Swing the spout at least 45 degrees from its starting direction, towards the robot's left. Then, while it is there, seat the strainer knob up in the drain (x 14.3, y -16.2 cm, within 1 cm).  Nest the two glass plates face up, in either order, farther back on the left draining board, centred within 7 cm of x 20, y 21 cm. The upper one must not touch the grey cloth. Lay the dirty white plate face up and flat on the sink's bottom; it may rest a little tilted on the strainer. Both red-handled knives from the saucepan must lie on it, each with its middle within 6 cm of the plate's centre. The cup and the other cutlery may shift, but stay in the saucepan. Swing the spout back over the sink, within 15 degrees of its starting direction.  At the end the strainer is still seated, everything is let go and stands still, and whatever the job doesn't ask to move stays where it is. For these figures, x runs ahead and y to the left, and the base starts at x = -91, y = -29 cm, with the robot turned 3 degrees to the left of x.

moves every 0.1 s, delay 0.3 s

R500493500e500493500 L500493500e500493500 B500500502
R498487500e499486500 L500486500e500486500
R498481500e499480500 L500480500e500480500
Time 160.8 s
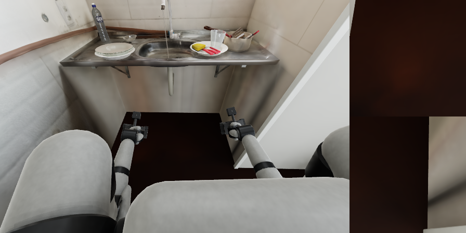C546 R582659388511567574597478506089e576604271 L440663381484569571598520502089e456605266

R498478500e500478500 L500478500e500477500
R499477500e500477500 L500477500e500477500
R499477500e499477500 L500477500e500477500
R498478499e499477500 L500477500e500477500
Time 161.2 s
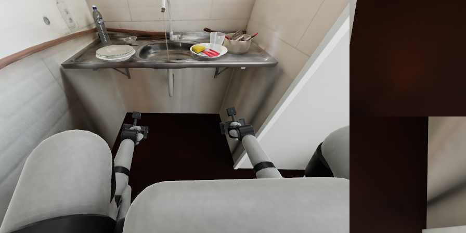C546 R582658381511567574597478506089e575604264 L439662374484569571598520502090e455604260

R499478499e499477500 L500477500e500477500
R499478500e500477500 L500478500e500477500
R499478500e500477500 L500478500e500477500
R499478500e499478500 L500477500e500477500
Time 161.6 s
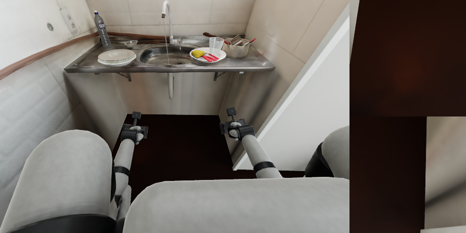C546 R583656383512567574597478505089e575602266 L440660378485569571598520500090e454602264

R498478500e499478500 L500477500e500477500
R498477500e500477500 L500477500e500477500
R499478500e500477500 L500478500e500477500
R499478500e499477500 L500478500e500477500
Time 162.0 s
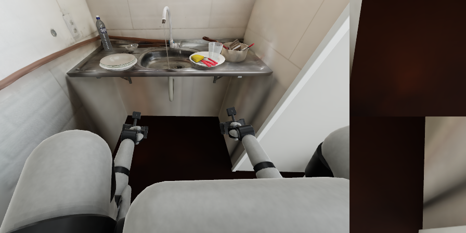C546 R584655387511567574597478506089e576601270 L441659381485569571598520501090e456601266

R499478500e499478500 L500477500e500477500
R498478500e499478500 L500477500e500477500
R499477500e500477500 L500477500e500477500
R499477500e500477500 L500477500e500477500
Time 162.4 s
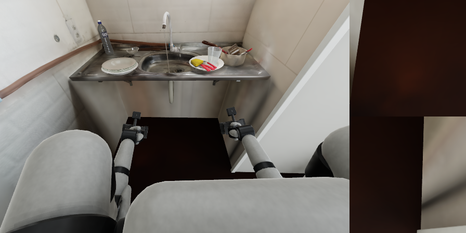C545 R585654386511567574597478505089e577600269 L442658381485569571598520501090e456600266

R499478500e500477500 L500477500e500477500
R498478500e499478500 L500477500e500477500
R498478500e499478500 L500477500e500477500
R498478500e500477500 L500477500e500477500
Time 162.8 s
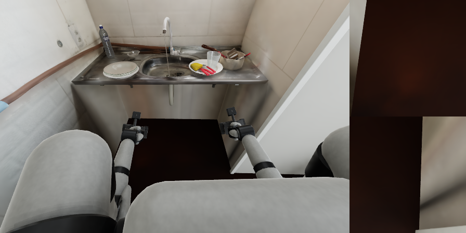C546 R583658383512567574597478505089e574604266 L440662378485569571598520500090e454604264

R499477500e500477500 L500478500e500477500
R499478500e499477500 L499478500e500477500
R499478500e499478500 L499477500e500477500
R498478500e500478500 L500477501e500478500
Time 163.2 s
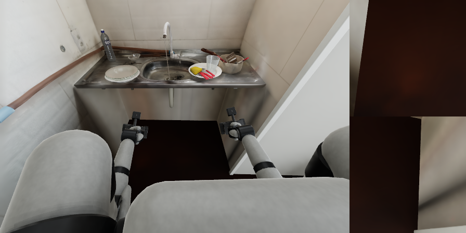C546 R581657386511567574597478506089e574603268 L438661378484569571598520502090e454603264

R499485499e500485500 L501484500e500485500
R499493499e499492500 L500491501e500491500
R499498499e499497500 L500497500e500496500
Re499498500 L500498500e500498500
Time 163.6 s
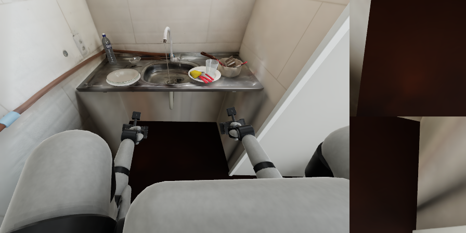C546 R584658383511567574597478505089e576604266 L441661377485569571598521501090e456604263

Re500498500 L500498500e500498500
R499498501
R499499501
R499499500 L499498500
L500498500
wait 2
R496478498502498503500 L506476498504504496500
R492456496505496507500 L512454496509508493500
R491443497507495509500 L513443495511511492500
R494447494506496508500 L512449491509511492500
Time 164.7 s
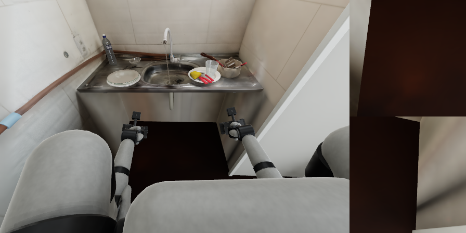C546 R583656383510567574598479506089e577604265 L442659377487568572598519500090e454605261

R491451492505495508500 L514450490508511491500
R489452492505495509500 L515448491509511491500
R490449494505494508500 L516448492509511492500
R488448495505494507500 L519449492509511492500
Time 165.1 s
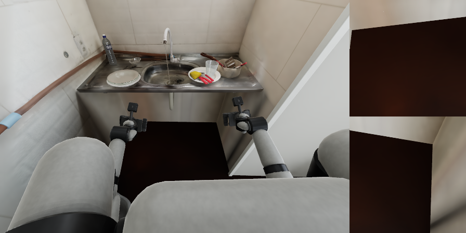C546 R580635382499560580599488510089e580605261 L447638376504557582599509489090e450605253

R485449496503491505488 L524450493509513492494
R482448497502488503488 L527452493508515493494
R480445499502486501480 L531454494508516494489
R479443500502485500487 L533453495508517495493
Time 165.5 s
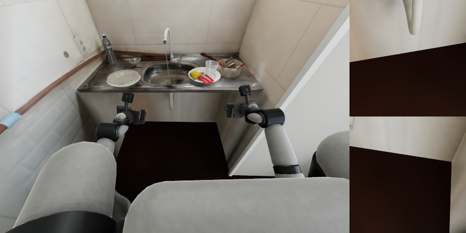C546 R576616380486555582599498517087e583604259 L454616374522543587597501475088e446605248

R478445500501484500480 L534451496509518495488
R480445500502485499488 L533446497510517495492
R479443499502485499480 L534447496510517495487e486487514
R478445498501484500487e525464524 L535448496510518495492e486486516
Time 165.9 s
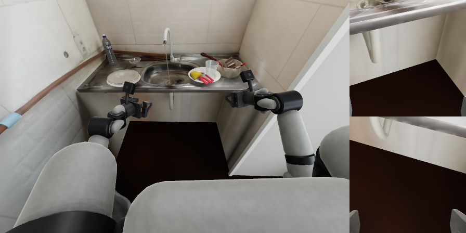C546 R567598378469554578593501536060e589599265 L466600372545532584589496454074e443603248

R488463500501491500494e519472515 L526459497508514497488
R499484502 L518471498505509498493
R504502501 L513482498503506498500
R501502500 L511484498503506498500
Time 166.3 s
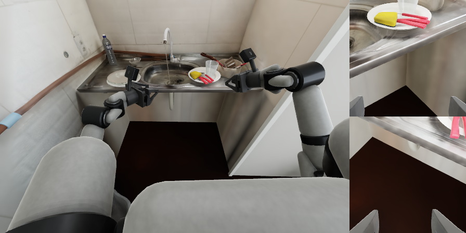C546 R558577377453553571584501555037e597589273 L478581371564518575576498435056e439600252

L509486498503505498500e493492505
Re507493498 L508487499502504499500e492492504
Re509492497 L505491500501502500500
L504491501501502499500
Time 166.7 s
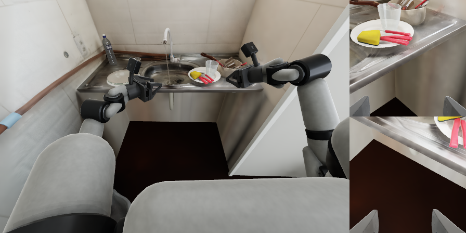C546 R558575378453552571583500555037e599586275 L483575370571513569570499429050e438598255

L505491500501502499500
L505491500502502499500
L503493500e494494502
Re506494498 L502495499e494494501
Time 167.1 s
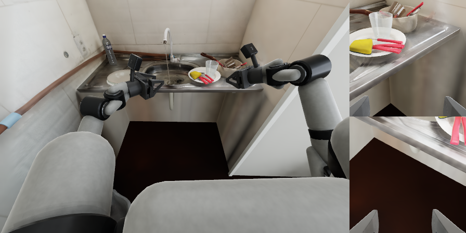C546 R559576377453553571584500555037e601585274 L485572370573511567568499426050e436597256

Re506494498 L500498501
L499497502
R500498500 L499497501
R500497500 L499497501
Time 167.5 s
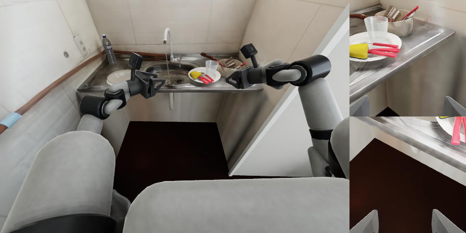C546 R558576377453553570584501555037e601584274 L486570370575510566566500425050e435596257

R500498500 L500497501
R500498500 L500498501
L500498500
hold
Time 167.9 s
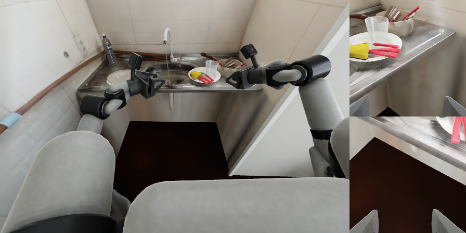C546 R558576377453553571584501555037e602584274 L486570370575510566566500425050e435595257

hold
hold
hold
B505501500
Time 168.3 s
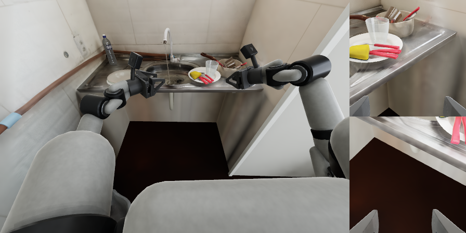C546 R558576377453553571584501555037e602583274 L486570370575509566566500425050e435595257

B510502500
B515502500
B518503500
B519504500
B520504500
B519504500
B520504500
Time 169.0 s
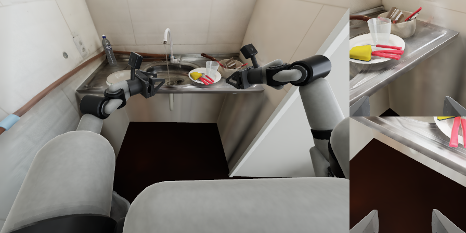C546 R557573377453553571584501555037e600580273 L484567370575510566566500425050e433592257

B519504500
B519504500
B519504500
B519504500
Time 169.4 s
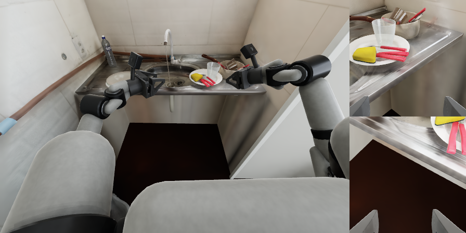C546 R556576381453553571584501555037e600583277 L484570374574510566566500425050e433595261

B520504500
B520504499
B520504499
B520504500
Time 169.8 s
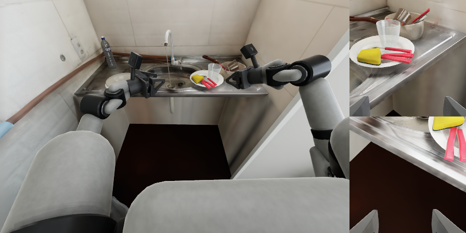C546 R559576381453553570583501556037e603583277 L486569373574510567567500426050e436595259

B519504500
B519504500
B519504500
B519504500
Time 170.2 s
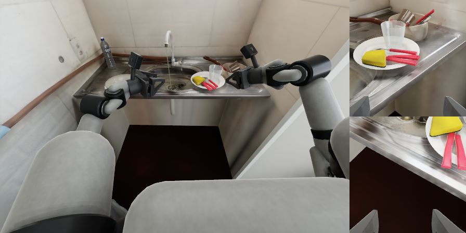C546 R556576378453553570583501555037e600583274 L483569370574510566567500425050e433595257

B519504500
B519504500
B519504500
B520504500
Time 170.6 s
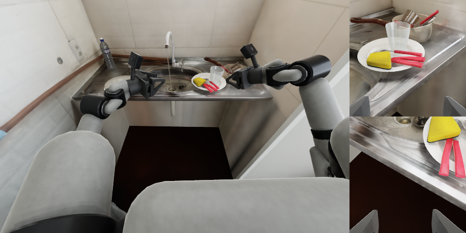C546 R558574381454553571584501554037e601582277 L486568374575510565566500425050e434594261

B520504499
B520504499
B520504500
B519504500
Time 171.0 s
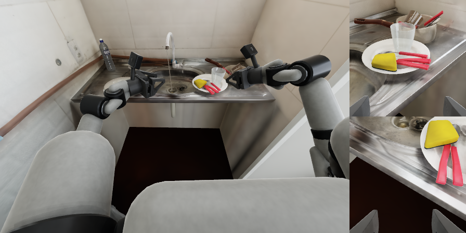C545 R564575379454553571584501554037e607582275 L492568372575510566566500425050e440594259

B519504500
B519504500
B519504500
B519504500
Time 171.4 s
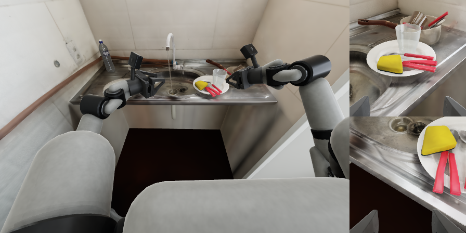C546 R559575377453553570583501556037e604582274 L487569369574510567567500426050e437594256

B519504500
B519504500
B520504500
B520504500
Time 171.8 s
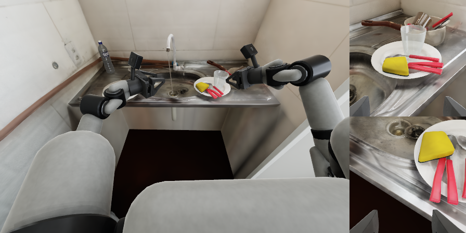C546 R560574376454553571584501554037e603581271 L487568369575510565566500425050e435593256

B520504499
B519504499
B519504500
B519504500
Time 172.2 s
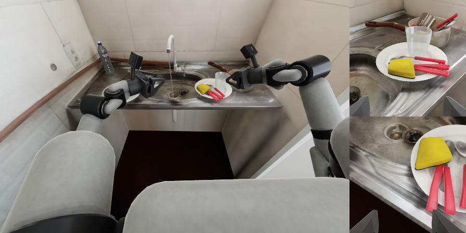C546 R558577380453553570583501556037e602584277 L486571372574510567567500426050e436596259

B519504500
B519504500
B519504500
B519504500
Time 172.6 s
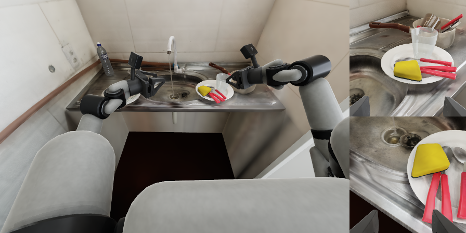C546 R559575380453553570583501555037e603582276 L487569373574510566567500425050e436594259

B520504500
B520504499
B520505499
B520505500
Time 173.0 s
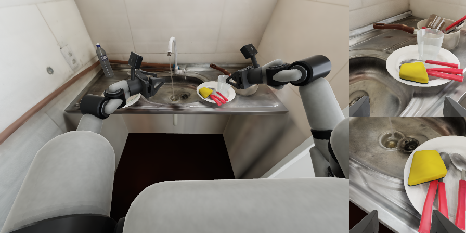C546 R559577382452553570583501556037e604584279 L487571373574510567567500426050e438596260

B519504500
B519504500
B519504500
B519504500
